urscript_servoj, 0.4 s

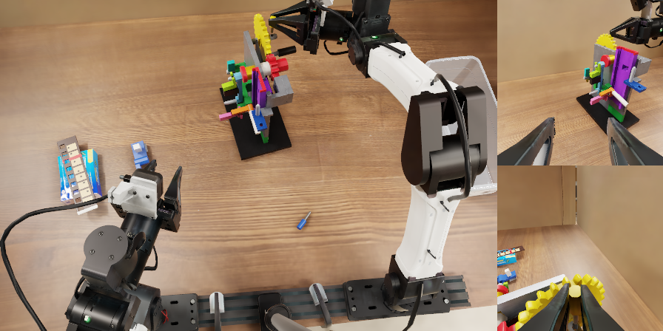R joints 5 122 91 15 -67 -16, 518 -46 249, 30 95 -10, 96 -30 1, 10. L joints -19 9 18 -18 0 0, 217 172 246, 93 -33 -14, -33 -94 0, 44. Camera -41 47 891, 37 -2 -93, -8 -100 -1
servoj([0.0869, 2.1228, 1.5869, 0.2551, -1.1647, -0.2840]) # right
rq_move(228) # right
servoj([-0.3395, 0.1504, 0.3216, -0.3056, -0.0026, 0.0021]) # left
rq_move(138) # left

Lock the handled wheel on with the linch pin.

servoj([0.0869, 2.1329, 1.5726, 0.2800, -1.1648, -0.2840]) # right
rq_move(237) # right
rq_move(136) # left
